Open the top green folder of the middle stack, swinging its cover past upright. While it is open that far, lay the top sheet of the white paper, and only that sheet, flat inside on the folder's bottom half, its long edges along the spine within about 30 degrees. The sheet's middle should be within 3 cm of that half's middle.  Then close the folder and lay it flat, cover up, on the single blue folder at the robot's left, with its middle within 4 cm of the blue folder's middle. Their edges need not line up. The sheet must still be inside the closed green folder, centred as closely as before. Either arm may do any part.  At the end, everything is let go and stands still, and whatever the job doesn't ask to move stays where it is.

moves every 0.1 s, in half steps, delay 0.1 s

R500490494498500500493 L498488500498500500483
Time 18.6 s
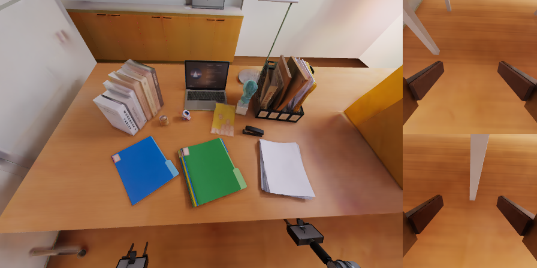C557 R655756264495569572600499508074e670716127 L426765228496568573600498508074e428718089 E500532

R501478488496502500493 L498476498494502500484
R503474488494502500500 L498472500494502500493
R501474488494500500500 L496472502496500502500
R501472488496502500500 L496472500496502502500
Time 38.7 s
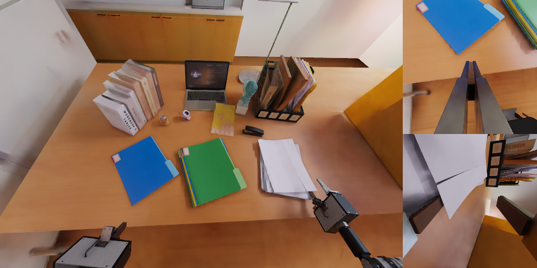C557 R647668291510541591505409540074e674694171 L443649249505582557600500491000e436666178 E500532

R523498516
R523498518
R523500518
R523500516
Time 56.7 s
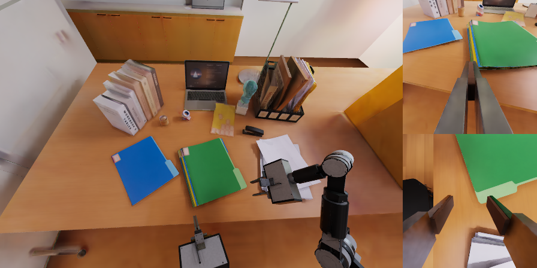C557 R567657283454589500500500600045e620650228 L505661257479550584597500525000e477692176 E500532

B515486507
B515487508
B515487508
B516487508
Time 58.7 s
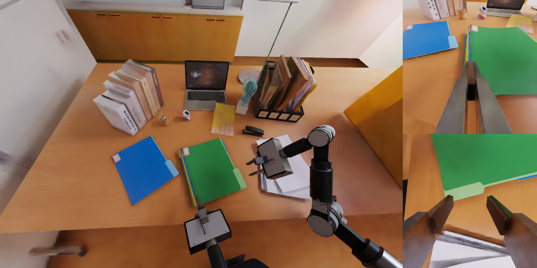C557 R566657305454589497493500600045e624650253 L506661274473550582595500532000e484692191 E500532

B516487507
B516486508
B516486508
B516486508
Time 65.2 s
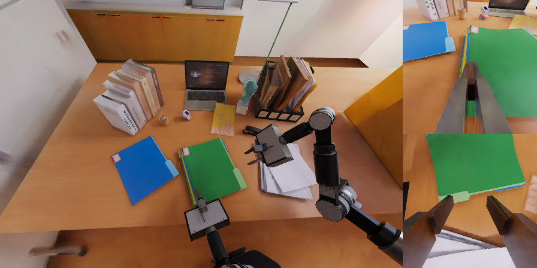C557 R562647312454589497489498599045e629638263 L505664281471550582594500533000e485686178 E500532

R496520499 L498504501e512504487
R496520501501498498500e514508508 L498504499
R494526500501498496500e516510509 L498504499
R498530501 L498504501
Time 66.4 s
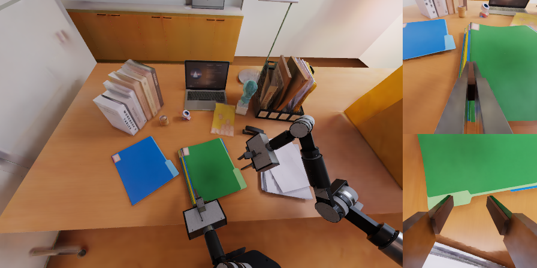C557 R559661311458591495486499599045e632642263 L504666282472550582595500532000e486687174 E500532

R498516501499498498500 L498504501
R498514499
R498512499 L499502502
R500512500 L499504502
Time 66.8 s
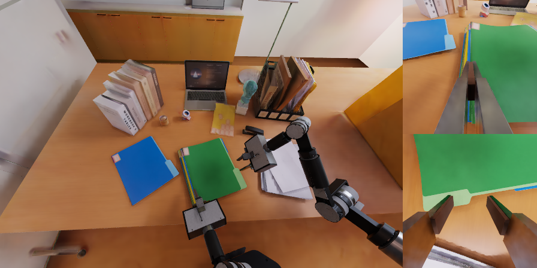C557 R558665312459591494485500599045e633643263 L504667282472550582595500532000e485687174 E500532

R500510500
R500506500
R499506502
R499508502e510502507
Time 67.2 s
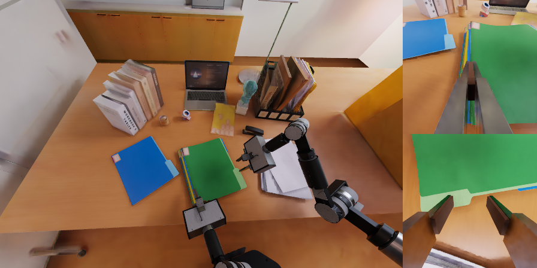C557 R558666312459591494485500599045e633644262 L504667282472550582595500532000e485688174 E500532

R500508500e512502508
R502508501
R502506501
R502504501
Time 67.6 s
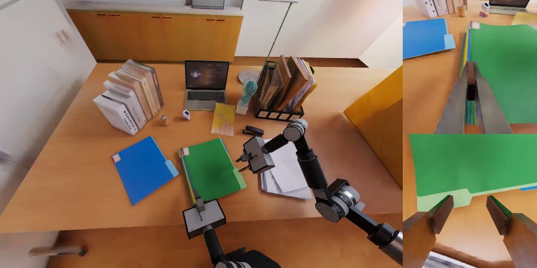C557 R558668312460591494485500599045e634645263 L504667282472550582595500532000e485688174 E500532

R500504500
R500504500
R502504501
R502504501
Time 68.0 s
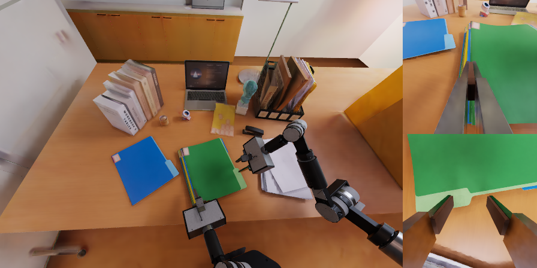C557 R558669311460591494485500599045e635646263 L504667282472550582595500532000e485688174 E500532

R499506502
R499506502
R500504500
R500504500
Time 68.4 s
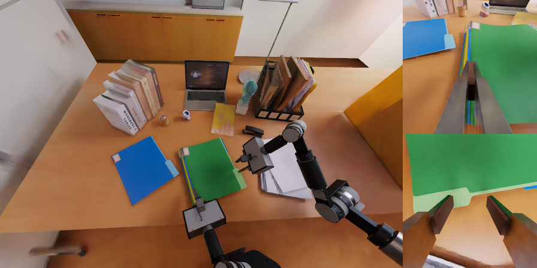C557 R558670312459591494485500599045e635646262 L504667282472550582595500532000e485688174 E500532

R502504501 Le506502493
R502504501 Le506502493
hold
Re508498509
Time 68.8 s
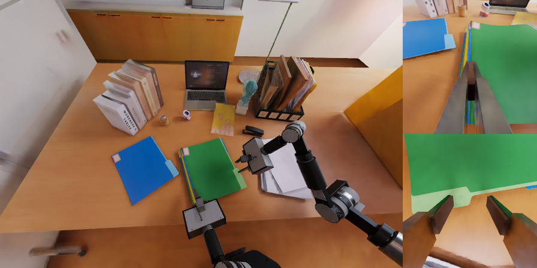C557 R558671312459591494485500599045e635646262 L504668282472550582595500532000e486688173 E500532

Re508498509
hold
hold
hold
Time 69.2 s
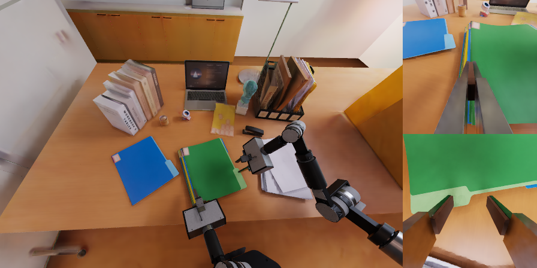C557 R558671312460591494485500599045e636647263 L504668282472550582595500532000e486688173 E500532

hold
hold
hold
hold
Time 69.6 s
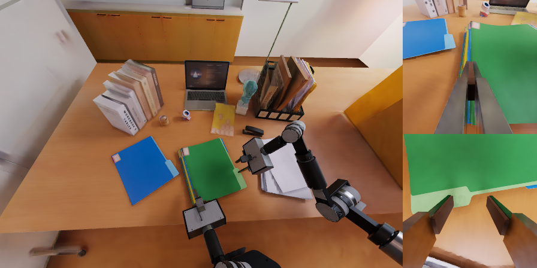C557 R558671312460591494485500599045e636647263 L504668282472550582595500532000e486688173 E500532

R498506499 L498506499
R499512498 L498510499
R499514496 L500512500
R499508498 L500508500
R500506500 L500508500
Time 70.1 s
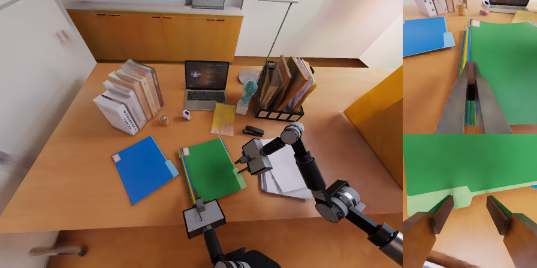C557 R558673311460591494485500599045e636648262 L504670282472550582595500532000e486688172 E500532

R500508500 L500508500
R500508500 L500510500
R500506500 L500508500500502500500
R500506500
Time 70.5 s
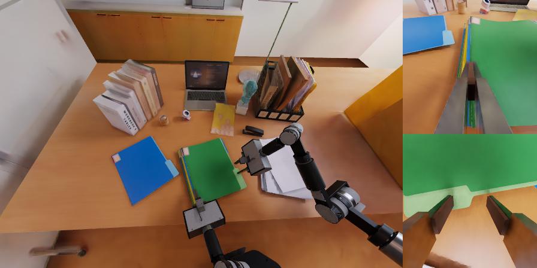C557 R558674311459591494485500599045e636648262 L504671282472550582595500532000e485689171 E500532

R502508501
R502508501 Le510500495
R500508500 Le510500495
R500506500
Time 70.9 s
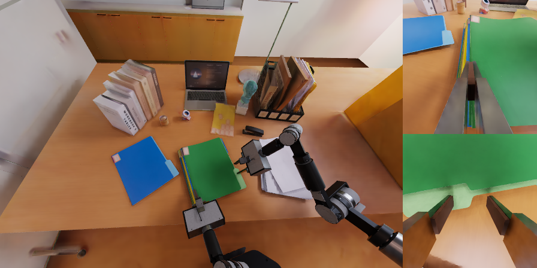C557 R558676311459591494485500599045e637649262 L504671283473550582595500531000e485689170 E500532

R500504500501492498500
R498502499501484498500
R498500501501484498500
R498500501500486500500
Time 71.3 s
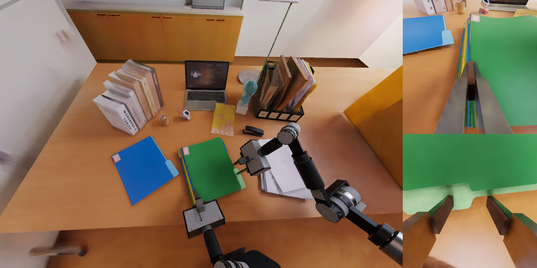C557 R557676311461591490477500597045e636647263 L504671283473550582595500531000e485689170 E500532

R498502501500484500500
R498502501500484500500
R497500503500484500500
R497500503500484500500
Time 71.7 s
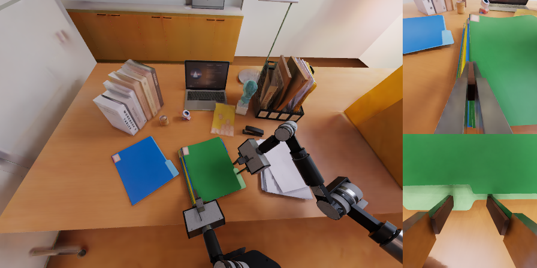C557 R556676311462591485466501594045e636643265 L504671283473550582595500531000e486689170 E500532

R498500501500488500500
R498500499500486500500
R498500499499482502500
R498500501499486502500
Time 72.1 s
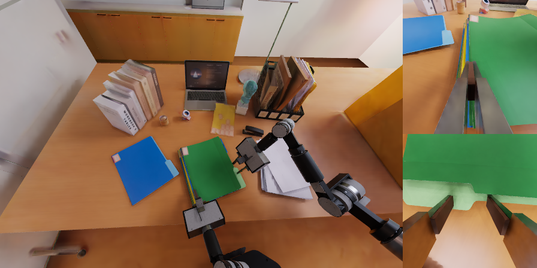C557 R556676312463591481456500590045e635640267 L504671283473550582595500531000e486689170 E500532

hold
hold
hold
hold
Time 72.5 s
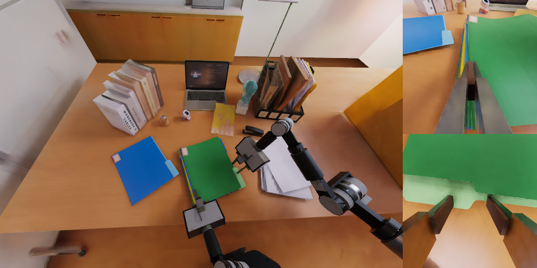C557 R556676312463591480454501589045e636639268 L504671283473550582595500531000e486689170 E500532

R495496496494496515500
R491492495486494527500
R491488495482496532500
R490484497480498532500
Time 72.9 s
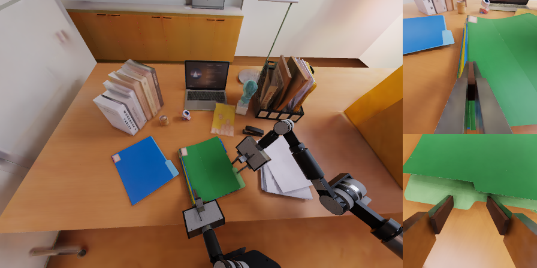C557 R554674311449581472451500587045e638641268 L503672283472550582595501532000e486689170 E500532

R491484495480502532500
R493482496483506530500
R491480495485514529500
R491478495488520528500
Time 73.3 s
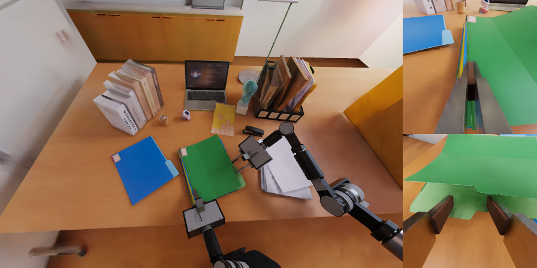C557 R552670310431563465455500590045e641647266 L504672283473550582595500531000e486689170 E500532

R489480495492514519500
R485478494495504509500
R487480494496502505500
R489480495498502506500
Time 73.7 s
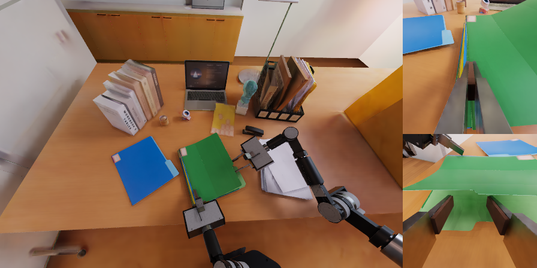C557 R550665309423555468461500592045e641652262 L504672283473550582595500531000e486689170 E500532

R487478494498500506500
R487478496
R492488498
hold
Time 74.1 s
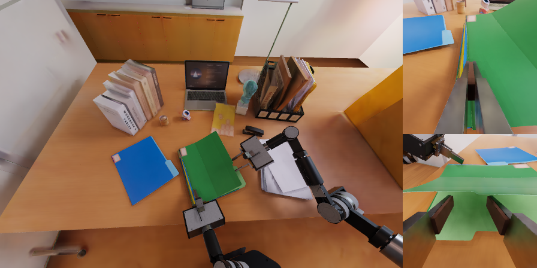C557 R547662309421553467461500592045e640651262 L504672283473550582595500531000e486689170 E500532

hold
hold
L502490494500500500514
L506480487500500500505
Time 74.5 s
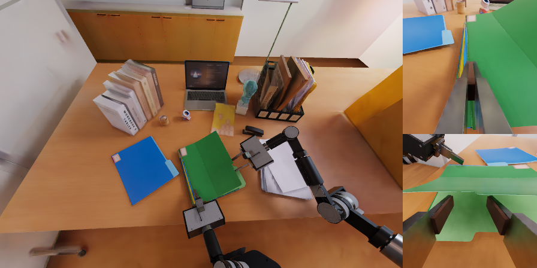C557 R547662309421553467461500592045e640651262 L504671282473550582595500532006e486689170 E500532

L508476488
L507476490499500502500
L513482485501504511509
L518488482503508518510
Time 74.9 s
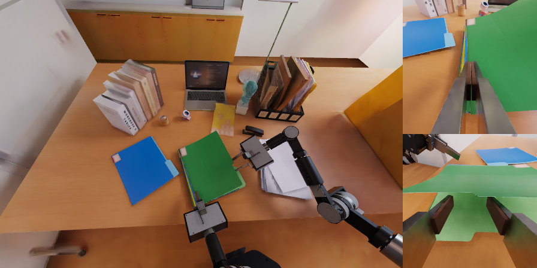C557 R547662309421553467461500592045e640651262 L506666279472549583595503530006e488689171 E500532

L518492482501508519500
L515492486499504516500e517504486
L515492486501504517510e523506478
L520494483501506517510
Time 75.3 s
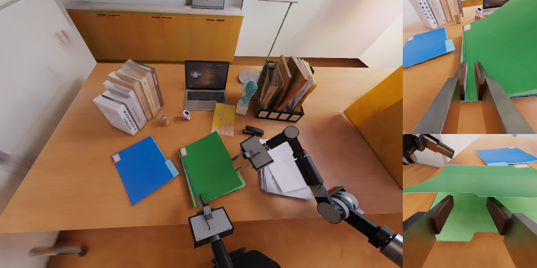C557 R547662308421553467461500592045e640651262 L509665276469544584595516526017e489689170 E500532

L520494481501508519500
L515494484501506517500
L517494484501506517509e524508467
L520494483501508519509e535510460
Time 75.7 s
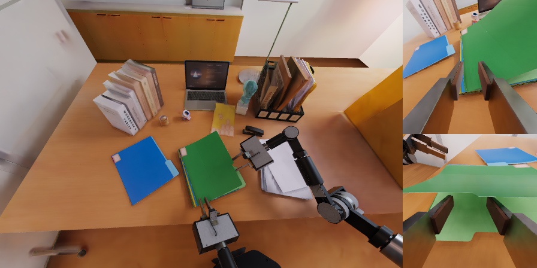C557 R547662309421553467461500592045e640651262 L514663272468539587593529522026e490690167 E500532

L520498481501506519500
L517496486502504515500
L519496491501506517509e532504463
L525496493502508521509e536504456
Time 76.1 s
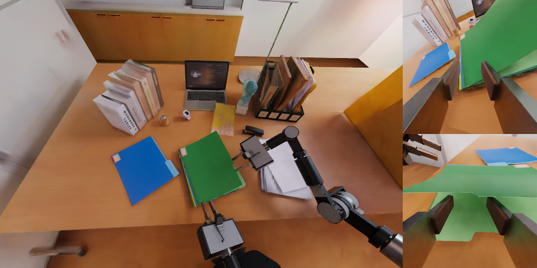C557 R547662309421553467461500592045e640651262 L518662269467533588589541518034e495692160 E500532

L526500491501506523500
L514500494500504513500
L516500501502504513500e517500478
L524498503505506520500e520500475
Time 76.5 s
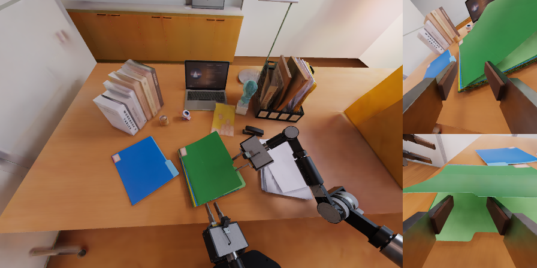C557 R547662309421553467461500592045e640651262 L522661269467527590584553515037e499692154 E500532

L527502502503506520500
L518502503502504513500
L517500507504504516500
L522500509503504518500e521498479
